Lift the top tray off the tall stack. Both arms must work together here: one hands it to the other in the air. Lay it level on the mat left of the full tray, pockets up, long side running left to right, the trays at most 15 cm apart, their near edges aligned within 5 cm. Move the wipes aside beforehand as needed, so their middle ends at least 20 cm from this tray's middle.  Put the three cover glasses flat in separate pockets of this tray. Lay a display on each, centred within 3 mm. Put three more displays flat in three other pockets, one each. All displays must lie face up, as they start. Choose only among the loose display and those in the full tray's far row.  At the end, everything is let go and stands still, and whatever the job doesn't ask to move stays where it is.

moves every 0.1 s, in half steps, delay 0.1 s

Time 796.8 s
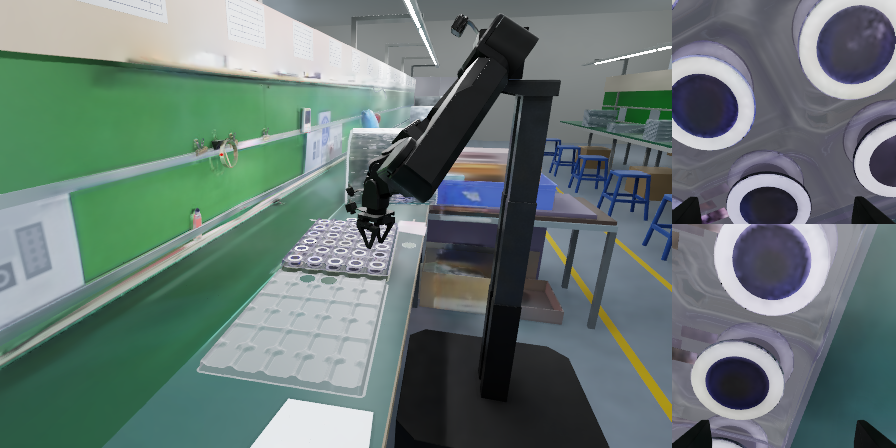C519 R535608593500600497494503600057e578534649 L530608521498600498562503578059e536534453

R469498569506510501500 L547498550
R469498561504508501500 L537498545
R471500560502506500500 L537500543500496502500
R457498580505510503500 L556502561
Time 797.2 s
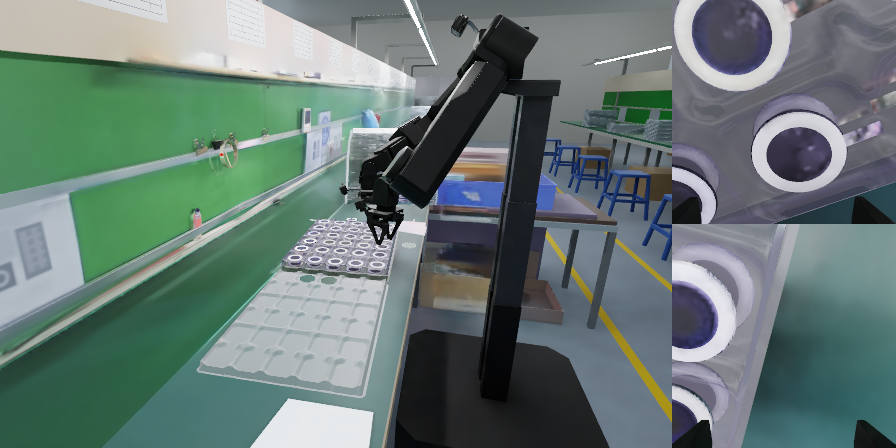C519 R529608602501600497497503600057e578531652 L537608530498600498561503579059e536540461

R469496567507508502500 L547500549503502495500
R474498564506508501500 L538498540e490510545
R471500560 L536500541500494500500e489510558
R463498577504508501500 L548498563
